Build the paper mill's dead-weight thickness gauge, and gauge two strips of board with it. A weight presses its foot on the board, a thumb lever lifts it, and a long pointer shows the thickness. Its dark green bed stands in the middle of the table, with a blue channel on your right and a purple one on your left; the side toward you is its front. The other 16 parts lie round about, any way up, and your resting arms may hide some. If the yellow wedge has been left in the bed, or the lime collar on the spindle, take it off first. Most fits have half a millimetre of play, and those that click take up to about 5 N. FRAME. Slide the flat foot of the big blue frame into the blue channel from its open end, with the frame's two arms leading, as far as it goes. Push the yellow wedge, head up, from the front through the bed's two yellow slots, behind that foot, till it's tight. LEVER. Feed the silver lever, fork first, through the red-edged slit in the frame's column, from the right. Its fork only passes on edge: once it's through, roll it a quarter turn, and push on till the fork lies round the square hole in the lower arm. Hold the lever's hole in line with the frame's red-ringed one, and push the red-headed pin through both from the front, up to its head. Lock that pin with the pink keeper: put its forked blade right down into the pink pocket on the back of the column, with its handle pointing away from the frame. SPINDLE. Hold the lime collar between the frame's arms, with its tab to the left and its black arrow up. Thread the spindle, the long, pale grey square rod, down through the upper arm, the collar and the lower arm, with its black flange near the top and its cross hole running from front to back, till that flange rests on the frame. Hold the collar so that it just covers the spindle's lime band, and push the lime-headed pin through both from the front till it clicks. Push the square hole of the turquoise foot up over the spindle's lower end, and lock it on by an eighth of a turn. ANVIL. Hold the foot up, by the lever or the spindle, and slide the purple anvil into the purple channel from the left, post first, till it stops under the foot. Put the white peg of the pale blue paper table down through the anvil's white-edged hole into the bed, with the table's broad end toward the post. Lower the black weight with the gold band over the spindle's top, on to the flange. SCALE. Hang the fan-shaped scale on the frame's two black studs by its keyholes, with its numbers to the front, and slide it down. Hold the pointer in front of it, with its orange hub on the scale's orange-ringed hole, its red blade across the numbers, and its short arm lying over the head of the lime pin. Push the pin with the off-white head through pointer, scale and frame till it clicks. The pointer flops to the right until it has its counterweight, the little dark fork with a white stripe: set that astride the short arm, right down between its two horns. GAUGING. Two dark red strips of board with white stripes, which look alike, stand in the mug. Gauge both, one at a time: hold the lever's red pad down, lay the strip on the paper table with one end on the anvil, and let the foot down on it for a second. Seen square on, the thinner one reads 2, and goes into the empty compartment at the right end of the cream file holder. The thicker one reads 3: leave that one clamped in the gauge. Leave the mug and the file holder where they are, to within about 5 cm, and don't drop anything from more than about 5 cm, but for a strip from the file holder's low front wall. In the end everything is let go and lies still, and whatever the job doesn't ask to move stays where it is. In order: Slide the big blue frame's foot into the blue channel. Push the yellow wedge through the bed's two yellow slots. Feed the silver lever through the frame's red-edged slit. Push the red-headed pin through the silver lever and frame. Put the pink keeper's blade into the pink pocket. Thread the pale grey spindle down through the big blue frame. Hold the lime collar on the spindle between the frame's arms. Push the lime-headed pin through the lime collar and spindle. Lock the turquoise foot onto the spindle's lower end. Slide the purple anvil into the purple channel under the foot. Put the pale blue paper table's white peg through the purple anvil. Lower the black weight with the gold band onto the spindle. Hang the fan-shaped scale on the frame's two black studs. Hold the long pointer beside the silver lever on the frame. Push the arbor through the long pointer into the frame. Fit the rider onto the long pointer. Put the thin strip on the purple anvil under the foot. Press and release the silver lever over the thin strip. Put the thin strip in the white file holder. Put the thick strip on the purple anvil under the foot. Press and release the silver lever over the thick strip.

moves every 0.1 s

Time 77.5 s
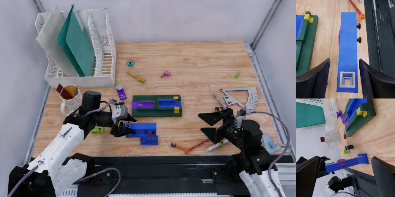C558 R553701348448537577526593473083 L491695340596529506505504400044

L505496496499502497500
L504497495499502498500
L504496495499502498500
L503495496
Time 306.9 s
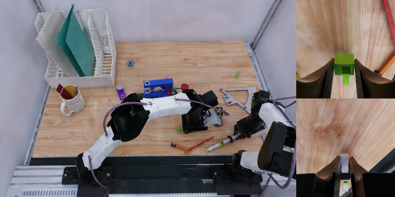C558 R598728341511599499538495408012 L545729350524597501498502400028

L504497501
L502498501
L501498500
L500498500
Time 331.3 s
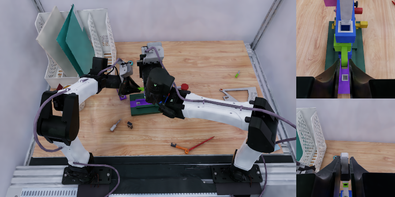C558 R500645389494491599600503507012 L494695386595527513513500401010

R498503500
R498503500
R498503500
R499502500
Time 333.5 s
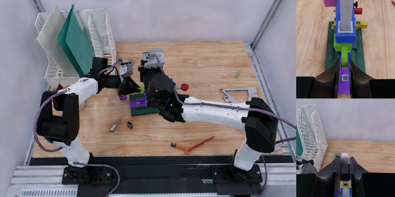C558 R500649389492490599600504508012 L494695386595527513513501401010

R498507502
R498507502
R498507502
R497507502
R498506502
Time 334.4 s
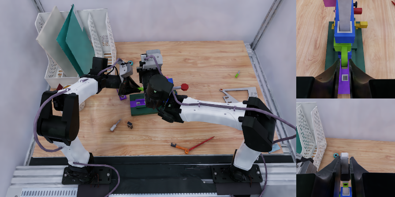C558 R500652389492490599600502508012 L494695386595527513513501401010

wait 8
R501503500
R500507500500500501490
R500511500
R500514500
R499514500
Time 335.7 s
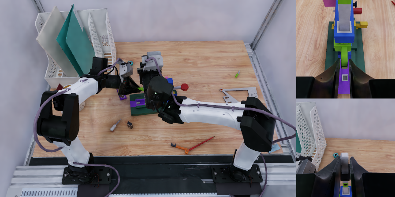C558 R500654389493490599600503507012 L494695386595527513513501401010

R499512500
R499510500
R500511500499500499490
R499513500
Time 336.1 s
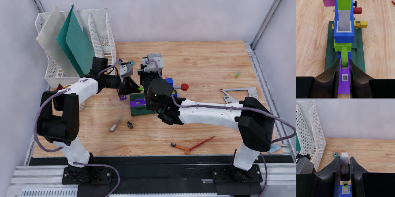C558 R500655389494489599600504507012 L494695386595527513513501401010

R498513500
R498513500499499497490
R497512501499499497490
R497512501498499497490
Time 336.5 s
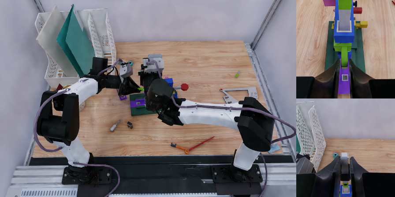C558 R500655389494489599600505506012 L494696386595527513513501401010

R497512501498499497490
R497512501498498497490
R497512501498499497490
R497512501498499497490
R497512501498499497490
R497512501498499497490
R497511501498498497490
R497511501498499497490
R498509501498499497490
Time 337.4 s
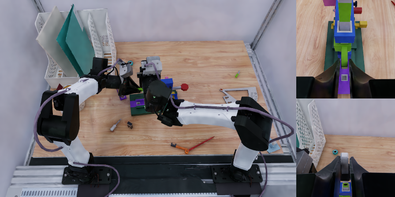C558 R499661389493491599600501507012 L494696386595527512513500401010

R501496500
R504484498502500502490
R504483498502500502490 L500498501
R504484498502500502490 L500498501
R504488498503500503490 L500498501
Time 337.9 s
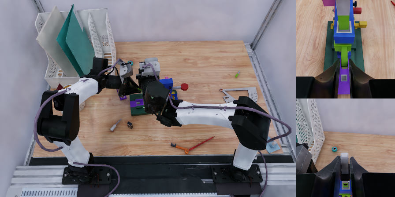C558 R499662389492493599600500508012 L494696386596527512513500401010

R504493498503500505490
R504498498503500504490
R503502499503500504490
R502504499503501503490
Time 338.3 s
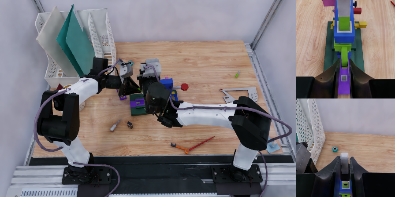C558 R499663389492492599600501508012 L494696386596527512512500401010

R502505500502501503490
R502506500502501502490
R501508500
R501511500
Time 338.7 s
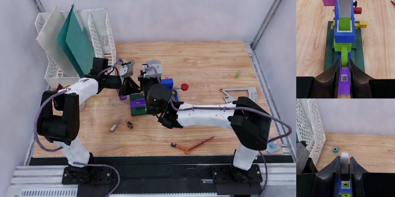C558 R500663389492491599600503508012 L494696386595527512513500401010

R500512500500501500490
R500512501
R500512501
R500512501
R500512501
R500512501
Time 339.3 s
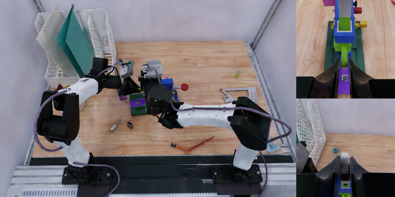C558 R500663389492490599600503508012 L494696386595527512513501401010

R499512501
R499511501
R500511501
R500511501
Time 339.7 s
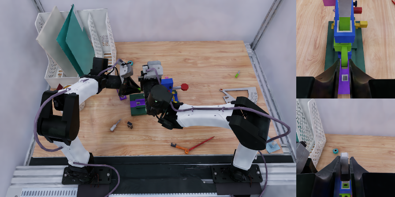C558 R500663389492489599600503508012 L494696386595527512513501401010

R500511501
R499511500
R500511500
R500511500
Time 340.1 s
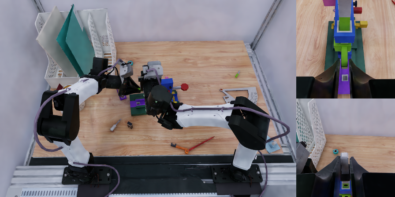C558 R500663389492488599600504508012 L494696386595527512513501401010

R499511500
R499511500
R499510500
R499511500
R498508500498500497490 L501500500
R498506500499500496490 L502500500
R497504500499500496490 L502500500
R496503500500500496490
R497506500499500496490
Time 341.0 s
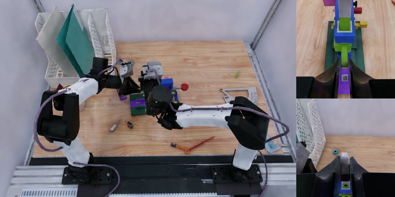C558 R500663389493488599600504508012 L494696386595527513513500401010

R497508500499500496490
R497508500499500496490
R497508500499500496490
R497508500498500496490
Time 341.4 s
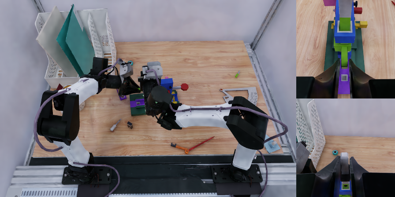C558 R500663389493487599600503507012 L494696386595527513513500401010

R497508500498499496490
R497508500498499496490
R497508500498499496490
R497508500498499496490
R497508500498499496490
R497508500498499496490
R497508500498499496490
R497508500498499496490
R497507500498499496490
R497507500498499497490
R497504500499500496490
R497501500499500496490
R497500500500500496490
R497498500500500496490
R497497500500500496490
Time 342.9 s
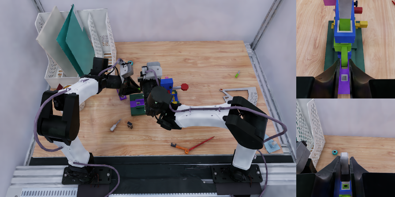C558 R500665389493487599600502507012 L494696386595528513514500401010

R497495500500500497490
R498489499
R498488499
R498490499
R498492499502499499490
R498495499
R498498499
R498501498
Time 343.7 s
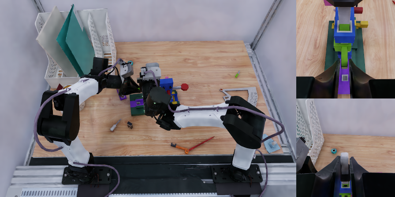C558 R499666390494488599600501506012 L494696386595528513514500401010

R498504498501499498490
R498503498
R498501498
R498500498
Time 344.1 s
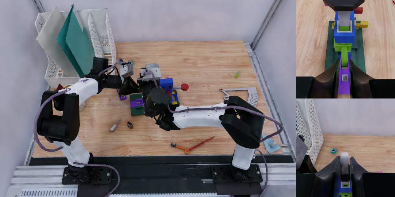C558 R499667390494488599600501506012 L494696386595528513514500401010

R498500498
R498500498
R498500498
R498499498
R498499498
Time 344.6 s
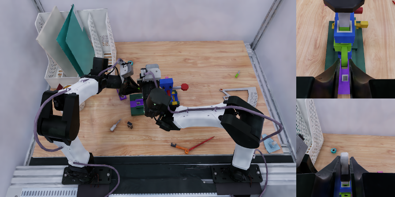C558 R499667390494487599600501506012 L494696386595528513513500401010

R499498499
R499498499
R499498499
R499498499
R499498499
R499499499
R499504499501499500490
R500509500501500502490
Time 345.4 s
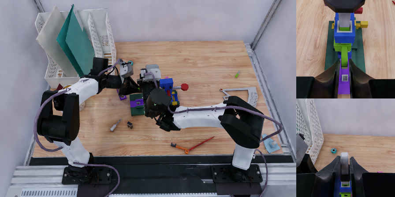C558 R499667389493487599600501507012 L494696386595527513513500401010

R500515500
R500520501
R500523502
R500526503
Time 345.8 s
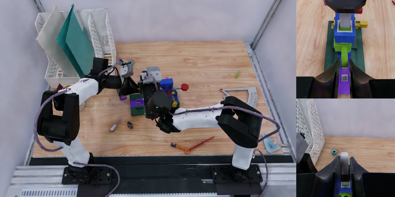C558 R499667389493483598600502507012 L494696386595527513513500401010

R500528503497501500490
R500530503496501500490
R500530503496501500490
R500530503495501499490
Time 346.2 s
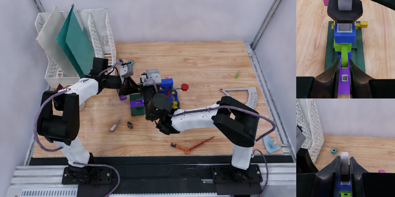C558 R499671389493483598600501507012 L494696386595527513513500401010

R500526503496501500490
R500523503496501500490
R500520502496501500490
R500516502497501500490
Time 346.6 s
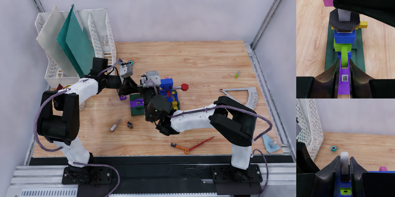C558 R499674389493484599600501507012 L494696386596527513513501401010

R501514502497501500490
R501514502497501500490
R501514502497501500490
R501513502497501500490
R500511502
